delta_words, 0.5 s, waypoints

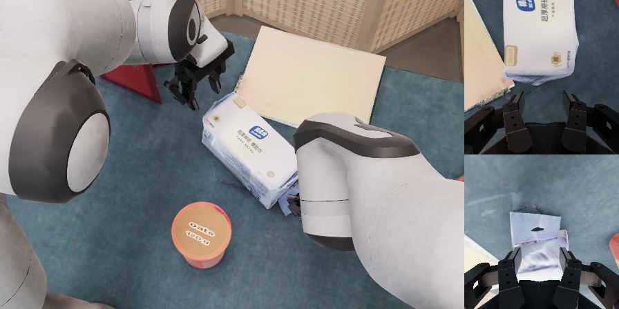R 137 910 304, -34 87 35, -72 -1 -69, 50. L -56 904 505, 18 96 -20, -72 -1 -69, 50. Camera 1005, 0 92 38, 100 0 0

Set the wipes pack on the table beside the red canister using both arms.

R left 4 down 20 away 5 tipaway 1 L right 5 down 20 near 2 tipaway 1 cw 1 open 1
